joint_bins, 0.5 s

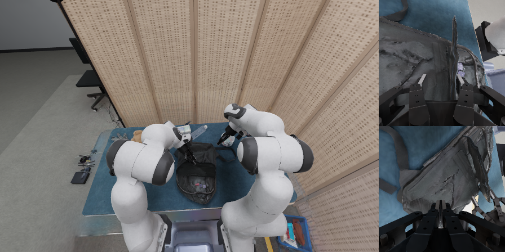R joints -7 10 1 -125 34 111 62, 481 -184 191, -23 54 -81, -68 51 54, 1. L joints -61 13 44 -136 -55 115 62, 373 -1 137, -38 -54 -75, -91 5 42, 44. Camera -114 -11 1091, 64 3 -77, 1 -100 -3

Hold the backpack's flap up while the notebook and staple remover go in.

191 59 89 60 127 140 66 0 128 128 128 128 128 128 128 131
